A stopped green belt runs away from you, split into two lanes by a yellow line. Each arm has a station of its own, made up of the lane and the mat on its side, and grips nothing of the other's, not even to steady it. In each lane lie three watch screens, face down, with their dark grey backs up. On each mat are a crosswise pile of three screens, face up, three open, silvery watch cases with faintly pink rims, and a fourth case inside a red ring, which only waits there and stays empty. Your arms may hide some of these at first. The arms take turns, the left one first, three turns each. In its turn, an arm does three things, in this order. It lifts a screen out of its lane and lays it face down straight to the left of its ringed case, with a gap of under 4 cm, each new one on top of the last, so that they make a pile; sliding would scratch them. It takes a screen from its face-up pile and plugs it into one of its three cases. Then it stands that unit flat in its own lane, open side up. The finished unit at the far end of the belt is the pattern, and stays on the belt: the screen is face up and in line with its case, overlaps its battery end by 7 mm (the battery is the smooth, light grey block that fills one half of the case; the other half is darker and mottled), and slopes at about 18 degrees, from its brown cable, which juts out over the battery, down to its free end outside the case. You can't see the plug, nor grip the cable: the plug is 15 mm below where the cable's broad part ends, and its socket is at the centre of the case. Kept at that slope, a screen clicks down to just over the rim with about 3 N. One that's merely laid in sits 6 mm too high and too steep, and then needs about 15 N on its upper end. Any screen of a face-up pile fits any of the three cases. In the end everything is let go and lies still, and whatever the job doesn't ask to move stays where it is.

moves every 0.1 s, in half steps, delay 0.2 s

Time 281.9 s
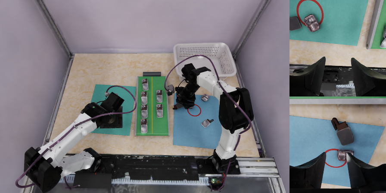C560 R549727365468595494518512598047 L454712333501593537600499499055

R549490476488634492500
R549490476490634493500
R552492474490634493500
R553494470488636492500
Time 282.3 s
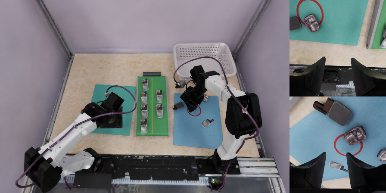C560 R556727361473596503566516573047 L454712333501593537600499499055

R555494471488636490500
R555496471488634490500
R554498469489634488500
R555498465489634488500
